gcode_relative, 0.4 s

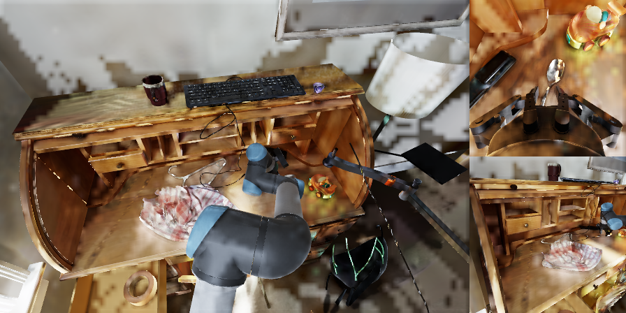R 762 -353 202, 15 -49 -86, -99 -12 -10, 39. Camera 177 -14 1054, 66 -14 -74, -22 -98 -1

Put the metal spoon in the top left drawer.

G91 G1 X0.5 Y0.2 Z-3.3 A0.0 B0.0 C0.0 S38.2
